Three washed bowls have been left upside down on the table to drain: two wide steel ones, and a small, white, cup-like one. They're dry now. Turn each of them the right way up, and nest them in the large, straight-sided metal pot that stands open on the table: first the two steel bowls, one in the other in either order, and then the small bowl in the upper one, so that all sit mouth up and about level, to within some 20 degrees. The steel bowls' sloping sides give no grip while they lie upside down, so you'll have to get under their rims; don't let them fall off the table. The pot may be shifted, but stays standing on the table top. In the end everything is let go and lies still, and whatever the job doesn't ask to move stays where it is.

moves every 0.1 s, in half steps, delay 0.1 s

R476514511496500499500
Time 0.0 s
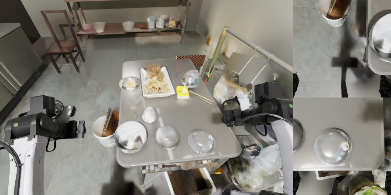C546 R594633340496587549600500508094 L417634326497589546600499509094

R452528524490500500500
R439538532487500498500
R442544538487506498500
R447544539491510498500
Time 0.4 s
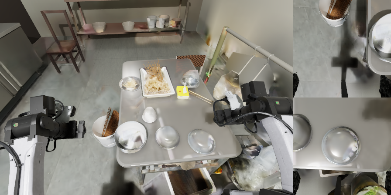C546 R584638344493590543599501514094 L417634326497589546600499509094

R447540539495510497500
R445540541498510498500
R443540544498510498500
R443542544498510498500
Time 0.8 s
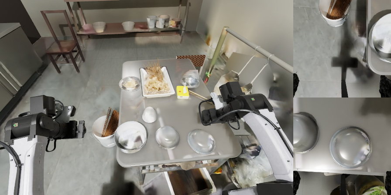C546 R573645348494592538599501514094 L417634326497589546600499509094

R442544546497510496500
R439544545497510496500
R441544544497510496500
R439540545500510498500
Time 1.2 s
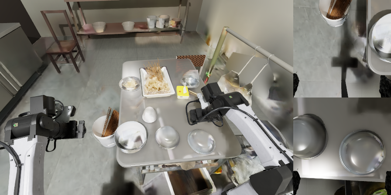C546 R562654354495594534599501513094 L417634326497589546600499509094

R440536546502510498500
R440530548504508499500
R437528551504508499500
R437530551504508499500
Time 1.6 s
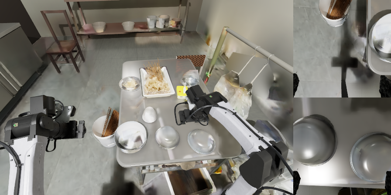C546 R552662359496595530599500512094 L417634326497589546600499509094

R436532549502506500500
R437536545500506498500
R439536545500506498500
R443534542500506498500
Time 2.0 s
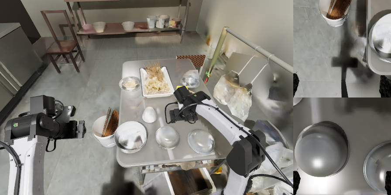C546 R541669365496596528599501512094 L417634326497589546600499509094

R459524530502506498500
R470522524502506498500
R478520521500504498500
R478522523
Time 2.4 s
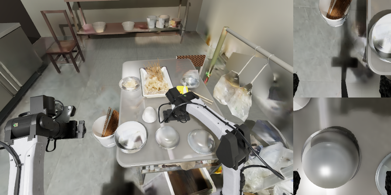C546 R535675367496596526599501511094 L417634326497589546600499509094

R478522521500504498500
R481520516
R481514516500502498500
R484512513
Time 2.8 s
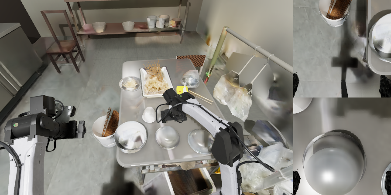C546 R532678369497597525599501511094 L417634326497589546600499509094

R484512511
R485514509497502496500
R486512511
R489508508
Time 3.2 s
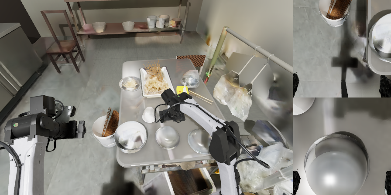C546 R530680371496597525599501511094 L417634326497589546600499509094

R498506500
hold
hold
R499504496
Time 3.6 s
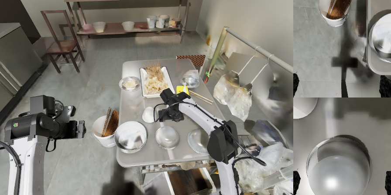C546 R529680372496597525599501510094 L417634326497589546600499509094

R503506495
R505504495
R506502497
R504500499
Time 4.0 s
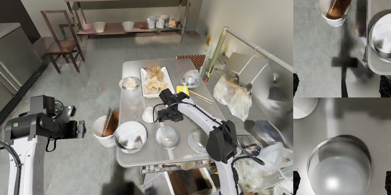C546 R529681372497597524600500510094 L417634326497589546600499509094

hold
hold
hold
R503516526
R504532552
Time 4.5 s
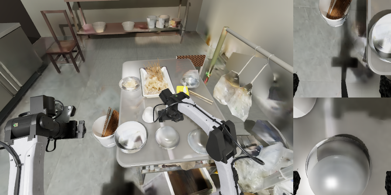C546 R529681372498597524600500510094 L417634326497589546600499509094

R503530548
R507548544500496500500
R506556540502496502500
R499550537505496503500
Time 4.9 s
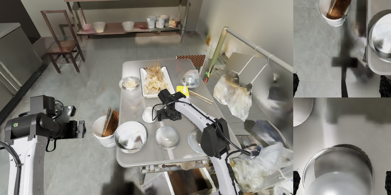C546 R529688377500597522600498509094 L417634326497589546600499509094

R496568533505496505500
R497582527505496503500
R501570514505498505500
R499550506507498507500
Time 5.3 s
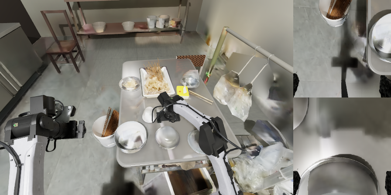C546 R529698379500597523600498510094 L417634326497589546600499509094

R497518496510498508500
R492488491514498509500
R487468488514500511500
R487450486516500511500
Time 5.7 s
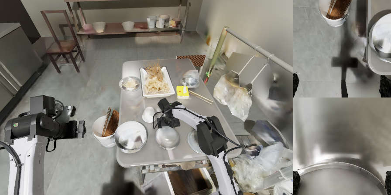C546 R531707376501598520599497510094 L417634326497589546600499509094

R484448483516500511500
R488456478516500509500
R493464473514500507500
R498468468514502507500
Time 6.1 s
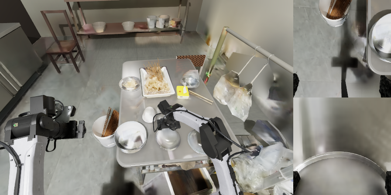C546 R530705371500597522599498510094 L417634326497589546600499509094

R501468465513502506500
R503470463511502506500
R501470463511502506500
R502472461511502506500
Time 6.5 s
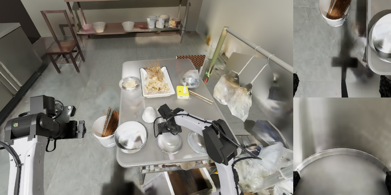C546 R531705364501597523600497509094 L417634326497589546600499509094

R502474459511502506500
R504476458511502506500
R502478459511502506500
R502478459509502506500
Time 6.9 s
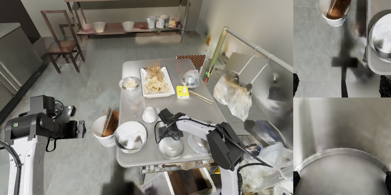C546 R532705356502597524600496509094 L417634326497589546600499509094

R502480457509500506500
R501482455507500507500
R502482457507500507500
R502484459507500507500
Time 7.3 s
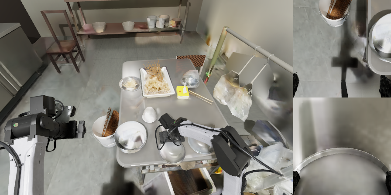C546 R532704349502597525599496509094 L417634326497589546600499509094

R502482467507502507500
R502482471507502507500
R502482477505500507500
R502484479505500507500
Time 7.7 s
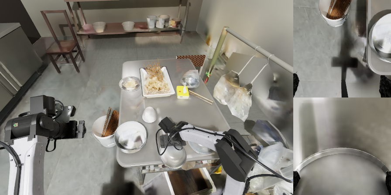C546 R533704344502597525599496509094 L417634326497589546600499509094

R504474489503500506500
R506464497503498504500
R512432500498498502500
R519400502496498499500
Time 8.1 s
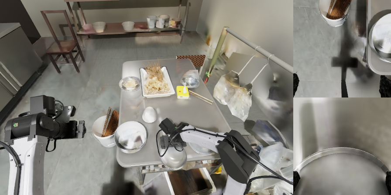C546 R533703343503597524599495509094 L417634326497589546600499509094

R506372501503498506500
R501360496510498508500
R505384483516488497500
R508408480520478486500
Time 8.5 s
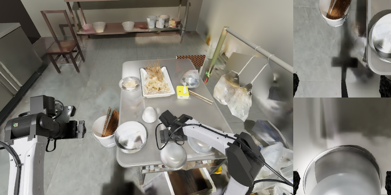C546 R532686346500596528600497509094 L417634326497589546600499509094

R513432473523470473500
R513442473526466468500
R515442471530466468500
R518446468532466467500
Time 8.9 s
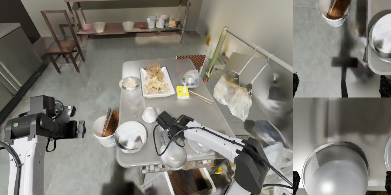C546 R530679342507592538596483523094 L417634326497589546600499509094

R522458459534466465500
R526470456533466463500
R523478453534466465500
R518478456534468467500
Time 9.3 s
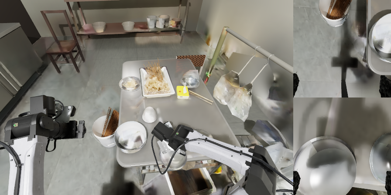C546 R531677333515584551585462538094 L417634326497589546600499509094

R516482456537468468500
R512484457537468472500
R512492455537468472500
R508494458538470474500
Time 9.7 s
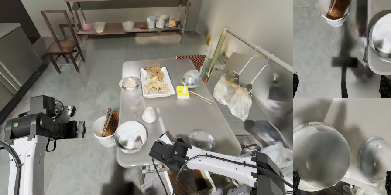C546 R532678323518574565567443547094 L417634326497589546600499509094

R506500458540470476500
R506504458540470476500
R506510460539472478500
R505514462539472478500
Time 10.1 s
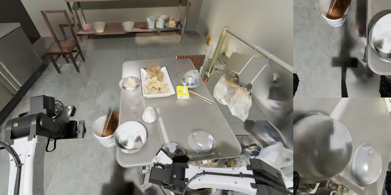C546 R531681314514560578547426548094 L417634326497589546600499509094

R506524466538474476500
R506534468538472474500
R507538472536472475500
R506538476536472477500
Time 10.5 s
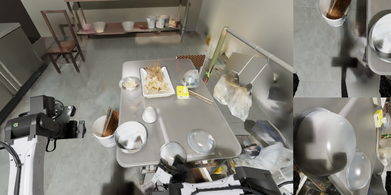C546 R530688307508546588526413543094 L417635326497589546600499509094

R504522489528482488500
R503522495526482489500
R504520499525482491500
R506526497524480487500
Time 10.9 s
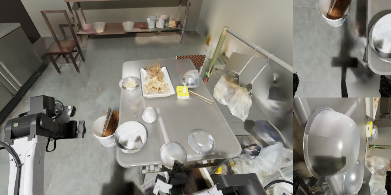C546 R530693304502535593514407535094 L417635326497589546600499509094

R506516499518484488500
R503510504517486491500
R503508506515488493500
R507512505516486489500
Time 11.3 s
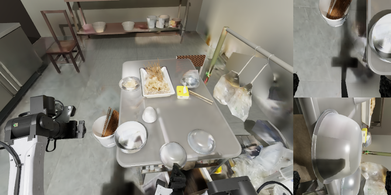C546 R530697304498530595507405530094 L417635326497589546600499509094

R507514503514486487500
R507512503514486489500
R505510503514488489500
R505508505514490489500
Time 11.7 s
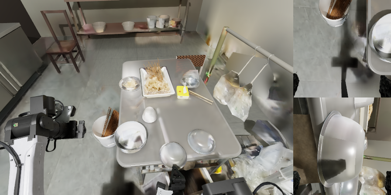C546 R530700303494526596501404526094 L417635326497589546600499509094

R505502505511492492500
R509496504509494496500
R509494502507496496500
R511492504508498498500
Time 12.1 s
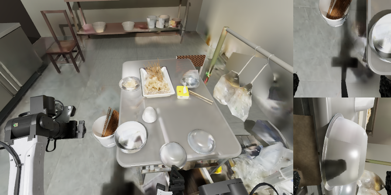C546 R529701304492525597498403525094 L417635326497589546600499509094

R511492504507498496500
R511492504507498496500
R511494502506498497500
R506494501
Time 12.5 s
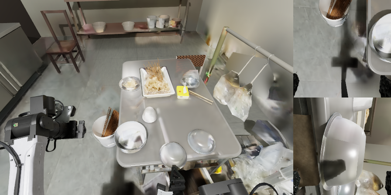C546 R530701304492523597497403522094 L417635326497589546600499509094

R502496500
hold
hold
hold
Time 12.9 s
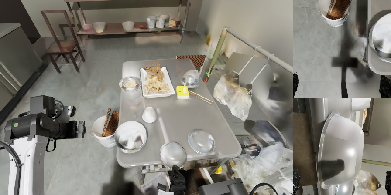C546 R531700304491522597496402521094 L417635326497589546600499509094

R504500520498512502500
R510500539499524504500
R508504549499532504500
R506508554499534504500
R500508543498522502500
R499504535499510504500
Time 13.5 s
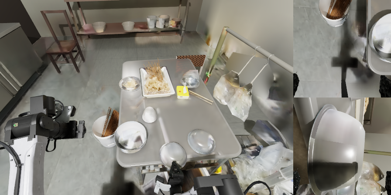C546 R531701312505522597503402521094 L417635326497589546600499509094

R494504530
R492502530499500506500
R488494533502500510500
R484490534502500512500
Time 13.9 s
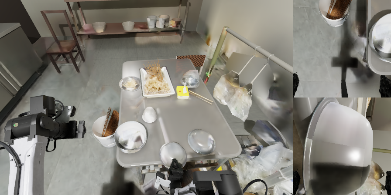C546 R533703315507522597500402522094 L417635326497589546600499509094

R490490534500500508500
R497488535496502503500
R499474527496500501491
R495464517496500499491
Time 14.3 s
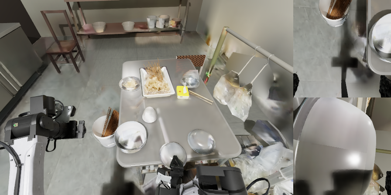C546 R535701320508521597497402522090 L417635326497589546600499509094

R486452513494496503476
R483444516493498505481
R482436524493496505472
R480432531493496505481
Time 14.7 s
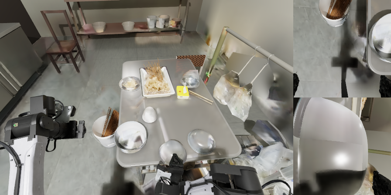C546 R533693322506522597499402522059 L417635326497589546600499509094

R478430543495494507473
R474430552496492511482
R472432563498490513475
R472436567500488512484
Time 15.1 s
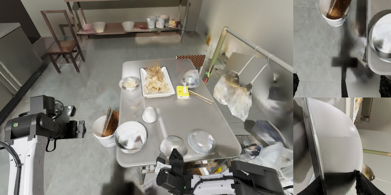C546 R533683328507522597499403522025 L417635326497589546600499509094

R472438573502488512484
R466444578500486510490
R468460578497486507485
R470478573494484503490
